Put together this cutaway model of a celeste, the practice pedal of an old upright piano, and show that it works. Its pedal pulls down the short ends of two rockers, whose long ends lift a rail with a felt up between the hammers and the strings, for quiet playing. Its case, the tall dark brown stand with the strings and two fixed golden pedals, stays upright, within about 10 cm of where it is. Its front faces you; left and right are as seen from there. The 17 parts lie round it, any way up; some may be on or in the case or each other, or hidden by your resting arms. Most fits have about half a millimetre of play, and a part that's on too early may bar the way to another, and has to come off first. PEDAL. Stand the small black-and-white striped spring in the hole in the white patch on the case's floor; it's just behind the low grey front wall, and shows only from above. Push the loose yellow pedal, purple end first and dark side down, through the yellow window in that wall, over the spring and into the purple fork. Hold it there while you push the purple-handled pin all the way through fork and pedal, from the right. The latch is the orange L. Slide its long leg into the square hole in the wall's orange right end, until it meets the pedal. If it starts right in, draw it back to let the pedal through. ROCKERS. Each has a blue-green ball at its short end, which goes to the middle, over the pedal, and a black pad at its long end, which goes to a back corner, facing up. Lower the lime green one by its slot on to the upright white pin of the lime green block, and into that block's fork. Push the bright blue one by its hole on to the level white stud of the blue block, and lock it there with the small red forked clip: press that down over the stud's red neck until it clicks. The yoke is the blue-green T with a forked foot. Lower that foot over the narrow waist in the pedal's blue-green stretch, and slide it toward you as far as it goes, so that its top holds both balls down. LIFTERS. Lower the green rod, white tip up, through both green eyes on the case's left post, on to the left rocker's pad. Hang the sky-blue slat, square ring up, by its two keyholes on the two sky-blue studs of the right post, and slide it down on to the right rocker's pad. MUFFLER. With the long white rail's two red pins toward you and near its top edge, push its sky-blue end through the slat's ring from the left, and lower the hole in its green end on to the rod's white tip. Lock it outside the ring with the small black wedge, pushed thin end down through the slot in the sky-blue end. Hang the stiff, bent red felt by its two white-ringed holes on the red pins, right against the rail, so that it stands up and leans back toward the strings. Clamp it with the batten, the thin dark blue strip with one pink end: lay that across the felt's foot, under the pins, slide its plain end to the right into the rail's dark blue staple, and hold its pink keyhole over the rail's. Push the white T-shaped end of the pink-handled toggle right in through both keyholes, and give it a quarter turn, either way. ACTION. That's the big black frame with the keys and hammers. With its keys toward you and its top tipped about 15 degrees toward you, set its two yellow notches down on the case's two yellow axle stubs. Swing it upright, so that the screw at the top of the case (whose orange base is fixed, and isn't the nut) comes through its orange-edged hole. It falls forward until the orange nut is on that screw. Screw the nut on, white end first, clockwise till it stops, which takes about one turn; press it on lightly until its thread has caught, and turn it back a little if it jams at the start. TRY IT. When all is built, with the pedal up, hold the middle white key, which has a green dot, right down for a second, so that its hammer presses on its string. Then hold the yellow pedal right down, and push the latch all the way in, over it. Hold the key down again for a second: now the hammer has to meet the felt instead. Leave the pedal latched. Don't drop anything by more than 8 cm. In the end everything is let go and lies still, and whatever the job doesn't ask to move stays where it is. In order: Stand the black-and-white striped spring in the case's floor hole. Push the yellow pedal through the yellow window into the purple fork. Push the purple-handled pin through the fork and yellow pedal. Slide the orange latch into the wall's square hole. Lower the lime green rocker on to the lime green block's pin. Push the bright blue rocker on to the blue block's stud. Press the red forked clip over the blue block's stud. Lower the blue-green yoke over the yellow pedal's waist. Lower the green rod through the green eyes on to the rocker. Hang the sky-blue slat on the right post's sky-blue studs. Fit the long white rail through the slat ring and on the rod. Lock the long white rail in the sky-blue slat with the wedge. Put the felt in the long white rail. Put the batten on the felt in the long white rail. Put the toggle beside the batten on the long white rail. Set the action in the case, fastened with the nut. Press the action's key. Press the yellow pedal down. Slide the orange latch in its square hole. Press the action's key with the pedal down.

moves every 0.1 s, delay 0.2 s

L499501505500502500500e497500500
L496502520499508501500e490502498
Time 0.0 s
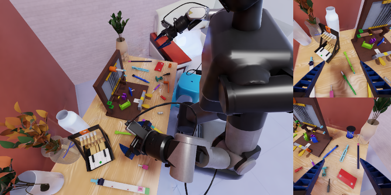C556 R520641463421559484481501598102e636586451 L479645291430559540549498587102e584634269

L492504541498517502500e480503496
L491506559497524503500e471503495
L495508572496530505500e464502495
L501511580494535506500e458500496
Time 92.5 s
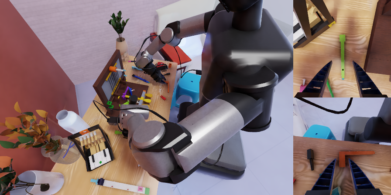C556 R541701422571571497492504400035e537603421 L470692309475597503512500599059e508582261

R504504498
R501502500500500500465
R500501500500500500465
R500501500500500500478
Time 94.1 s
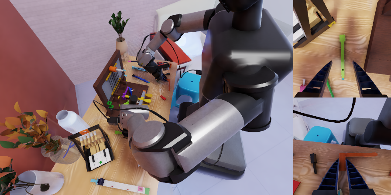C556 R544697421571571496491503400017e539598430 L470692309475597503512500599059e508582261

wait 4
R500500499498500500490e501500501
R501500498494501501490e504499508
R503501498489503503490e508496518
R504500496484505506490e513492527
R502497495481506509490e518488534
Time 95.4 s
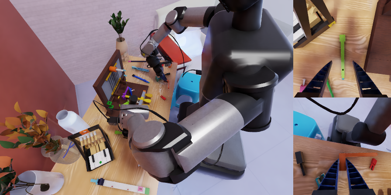C556 R541695417555575464486466407017e548591445 L470692309475597503512500599059e508582261

R479472511485510525490e542471535
R478467516489510527490e545468531
R477463522493509527490e545466525
R479461526497509525490e544466519
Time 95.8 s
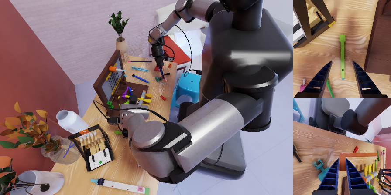C556 R532684419522576439492439421017e563581460 L470692309475597503512500599059e508582261

R481462528500509523490e542467513
R485464527503507521490e538469508
R489467526505506518490e533471504
R492472522505505514490e527476501
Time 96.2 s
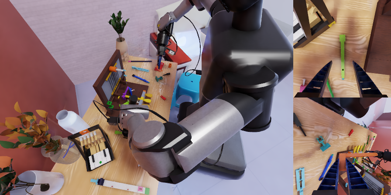C556 R522668430486576436506436423017e580567468 L470692309475597503512500599059e508582261

R496480517504504510490e519483500
R498489509502502505490e511490499
R501497503e504497500
hold
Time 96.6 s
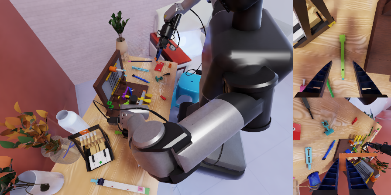C556 R519658438468575442513443419017e590558468 L470692309475597503512500599059e508582261

hold
hold
hold
R500502500e500500500
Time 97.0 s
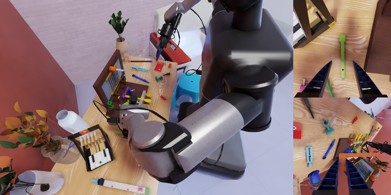C556 R519657438467575443512443419017e590558468 L470692309475597503512500599059e508582261

R498504499501500501490e499502500
R494509498502501502490e497504500
R491513495502502502490e495506500
R489517493502503501490e492509501
R486519492503504502490e491510500
R484521491504504503490e490512500
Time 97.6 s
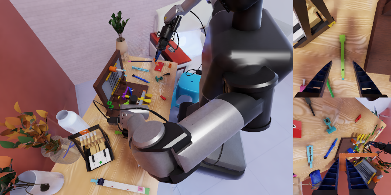C556 R516661438464576446512446417017e589560469 L470692309475597503512500599059e508582261

R484523489505504503490e489513500
R484525487505504503490e487515499
R486526486505505502490e486516498
R485525486506506503490e486517498
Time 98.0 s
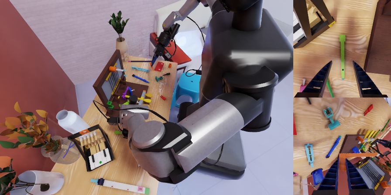C556 R509670435457578454508453412017e585564468 L470692309475597503512500599059e508582261

R485524485506505504490e485518497
R488524483506505503490e485519496
R491523484507506503490e484519495
R491520483507506503490e484519494
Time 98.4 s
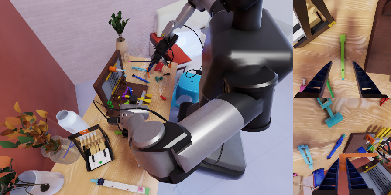C556 R502679431450579464504461408017e580570468 L470692309475597503512500599059e508582261

R493517483507506504490e484520493
R496515484507506504490e485519492
R498513484507505503490e485519491
R499510485507505503490e486519490
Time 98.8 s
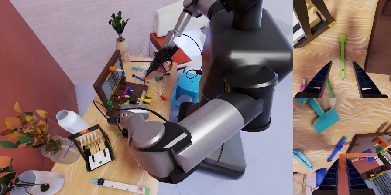C556 R498687427443579479496471404017e574578465 L470692309475597503512500599059e508582261

R501507485507505503490e486518490
R504505486507505503490e487517489
R506503487507505503490e488517489
R506501489507504503490e489516489
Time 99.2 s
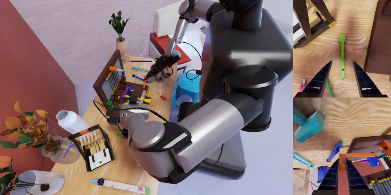C556 R497691421437577495487483402017e568586461 L470692309475597503512500599059e508582261

R507499489506504502490e490514490
R508498491506504502490e491513490
R508498492505503502490e492512491
R508498493504502501490e494510492
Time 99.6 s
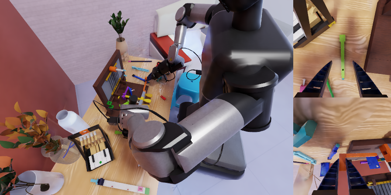C556 R499691418433574507481492402017e563592457 L470692309475597503512500599059e508582261

R507497495504502501490e495508493
R506498496503502501490e495507494
R505499496502501501490e497505495
R503499498e498503497
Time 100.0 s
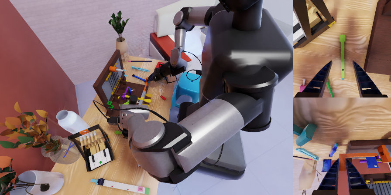C556 R501689416432572515477498403017e561596454 L470692309475597503512500599059e508582261

R501500498e499501499
hold
hold
hold
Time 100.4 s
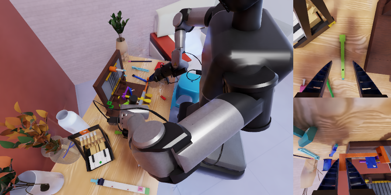C556 R503689416431571516476499403017e560597453 L470692309475597503512500599059e508582261

hold
R500500499501500499490
R499499497
R498499495500501499490
R499499495
R499499494499500499490
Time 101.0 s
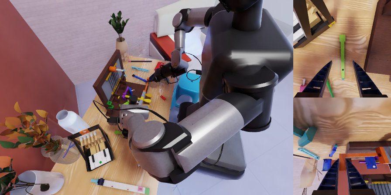C556 R503689415432572517476500403017e559597452 L470692309475597503512500599059e508582261

R499499495500500498490e489495496
R499499495e489495495
R498499496
R500500497
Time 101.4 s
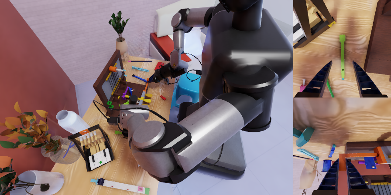C556 R502689414434573517475500403017e557597451 L470692309475597503512500599059e508582261

R500500497
R499500497
R499500496
R498500496
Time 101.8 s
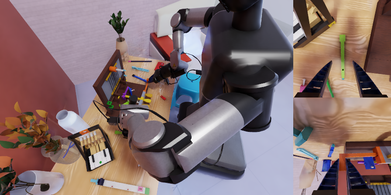C556 R502689413434573518475501403017e556597450 L470692309475597503512500599059e508582261

R498500495
R498500495
R498499495
R498499495
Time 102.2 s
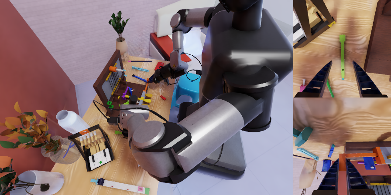C556 R502689413434573518475501403017e555597450 L470692309475597503512500599059e508582261

R498499495
R498499495
R498499495
R498499495
R498499495
R498499495
R498499495
R498499495
R498499495
R498499495
R499499497
R499499499
R500499500
R500499502
R501500505
R502500506
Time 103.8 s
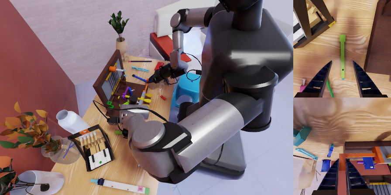C556 R502689412434573517476500403017e556597450 L470692309475597503512500599059e508582261

R502500505
R501501503
R502501502
R502501502
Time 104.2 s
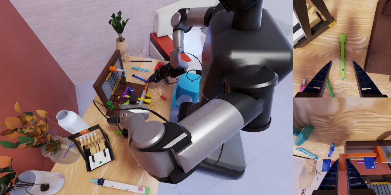C556 R502689413434573517476500403017e556596451 L470692309475597503512500599059e508582261

R501501502
hold
hold
R502500501
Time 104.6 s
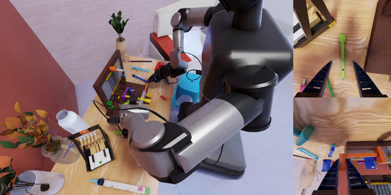C556 R502689414434573517476500403017e556596451 L470692309475597503512500599059e508582261

R503500500
R502500500
hold
hold
hold
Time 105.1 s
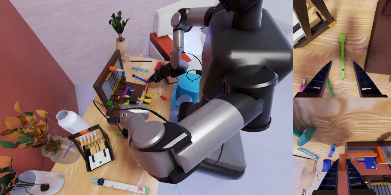C556 R503689414434573517475500403017e556596451 L470692309475597503512500599059e508582261

R500500498
R500500497
R500500496
R500500497
R499500497
R499500496
R499500496
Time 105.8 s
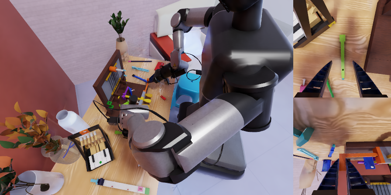C556 R503689413434573517475501403017e556597451 L470692309475597503512500599059e508582261

R498500495
R498500495
R499500495
R499500495
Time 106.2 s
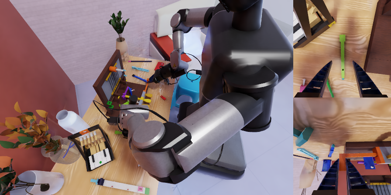C556 R503689413434573518475501403017e556597450 L470692309475597503512500599059e508582261

R499500495
R499500497
R500500498
R500500498
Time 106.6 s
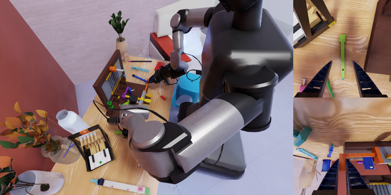C556 R502689412434573518475501403018e555597450 L470692309475597503512500599059e508582261

R500500498
R500500498
R500500498
R500500498
R500500498
R500500498
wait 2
R500500500
R501500502
R501500503
R502500505
R502500506
R502500507
R502500505
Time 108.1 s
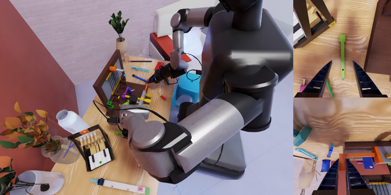C556 R502689412434573517476500403017e556597450 L470692309475597503512500599059e508582261

R502500504
R501500504
R501500504
R501500504
R501500502
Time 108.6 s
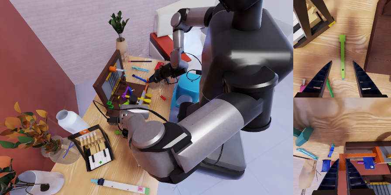C556 R503689413434573516476500403017e556596451 L470692309475597503512500599059e508582261

hold
hold
hold
hold
R499500501
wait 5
R498500499
R498500497
R498500496
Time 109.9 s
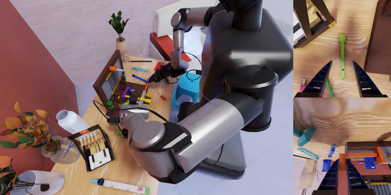C556 R503689414434573517475501403017e556596451 L470692309475597503512500599059e508582261

R498499497
R498499498
R498499497
R497499497
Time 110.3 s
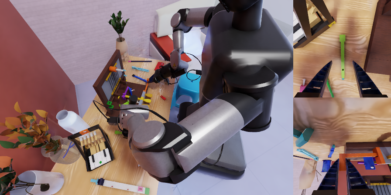C556 R503689413434573517475500403017e556597451 L470692309475597503512500599059e508582261

R497499496
R497499495
R497499494
R497499494e494497497
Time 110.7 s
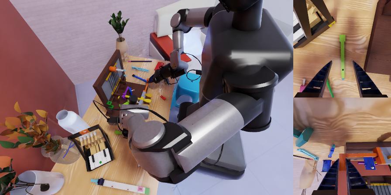C556 R503689413434573518475501403018e556597450 L470692309475597503512500599059e508582261

R498499494e495497498
R498498494
R498499494
R498499494
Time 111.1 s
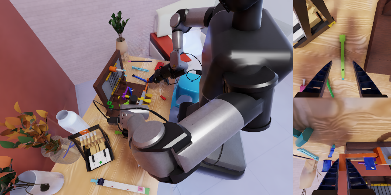C556 R502689413434573519474501403018e555597449 L470692309475597503512500599059e508582261

R498499495
R499499495
R499499495
R498499495
R498499495
R499499495
R499499495
R499499495
R499499495
R499499495
R499499497
R499499499
R500499500
R501499501
R501499503
R501500505
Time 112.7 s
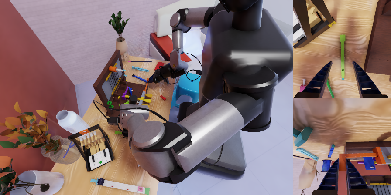C556 R502689413434573517475501403018e555596450 L470692309475597503512500599059e508582261

R501500504
R501500502
hold
hold
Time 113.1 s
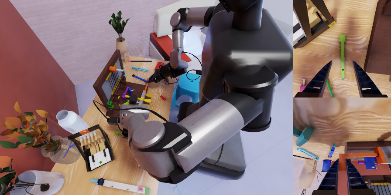C556 R502689414434573517475500403017e555596451 L470692309475597503512500599059e508582261

R501499500
R502498500
hold
hold
hold
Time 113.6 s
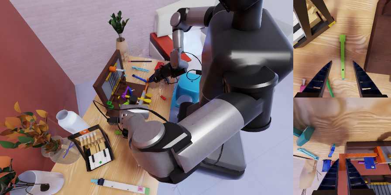C556 R503689414434573517475500403017e555595451 L470692309475597503512500599059e508582261

hold
R499500499
R499500497
R499500497
R498500498
R498500498
R498500497
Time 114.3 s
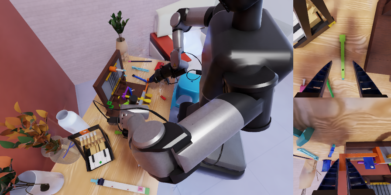C556 R503689413434573517476501403017e555596450 L470692309475597503512500599059e508582261

R498500496
R498499496
R498500496
R498500495
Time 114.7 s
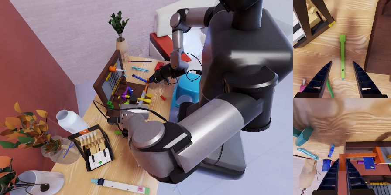C556 R503689413434573518475501403017e555596450 L470692309475597503512500599059e508582261

R498500496
R499500498
hold
hold
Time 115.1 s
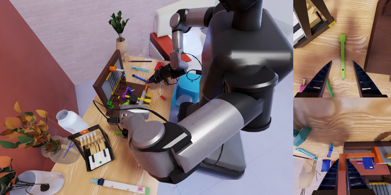C556 R502689412434573517475501403018e554596449 L470692309475597503512500599059e508582261

R500500501
R500500503
R501500504
R501499504
R501500505
R501500505
R501500503
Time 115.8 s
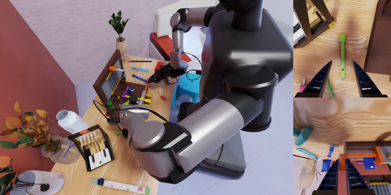C556 R502689413434573517475501403018e555596450 L470692309475597503512500599059e508582261

hold
hold
hold
R501501499
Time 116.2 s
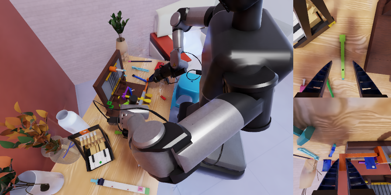C556 R502688414434573517475501403018e555595451 L470692309475597503512500599059e508582261

R502501499
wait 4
R500501498
R500501497
R499501497
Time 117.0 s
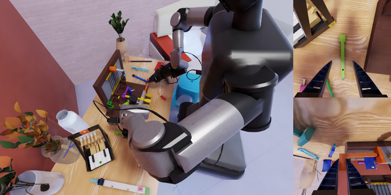C556 R503689414434573517476500403018e555596451 L470692309475597503512500599059e508582261

R499501498
R499500498
R499500497
R499500497
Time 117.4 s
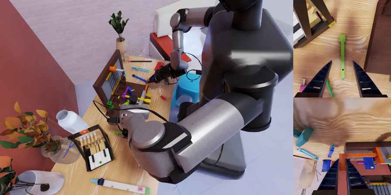C556 R503689413434573517475501403018e555596450 L470692309475597503512500599059e508582261

R499500496
R499500496
R498500495
R499500495
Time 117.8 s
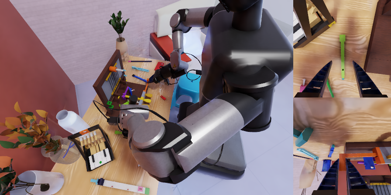C556 R503689413434573518475501403018e555597450 L470692309475597503512500599059e508582261

R499501497
R499501498
R499500498
R499500497
R500500498
R500500498
R500500498
R500500498
R500500498
R500500498
R500500498
R500500498
R500500500
R501500501
R501500502
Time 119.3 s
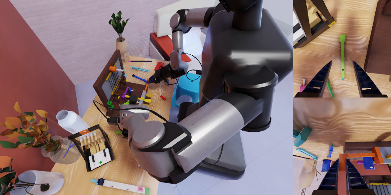C556 R502689412434573518475501403017e554597449 L470692309475597503512500599059e508582261

R501500504
R502500506
R502500507
R502501505
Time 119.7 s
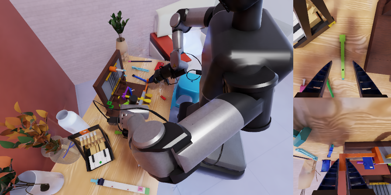C556 R502689412434573517476500403017e555596450 L470692309475597503512500599059e508582261

R501500503
R501500503
R501500503
R501500503
R500500503
R500500502
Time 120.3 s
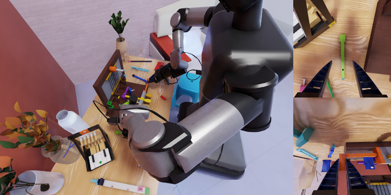C556 R503689413434573517476500403017e555596450 L470692309475597503512500599059e508582261

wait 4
R500499500500500500508
R500498500
R500498499
R499499498
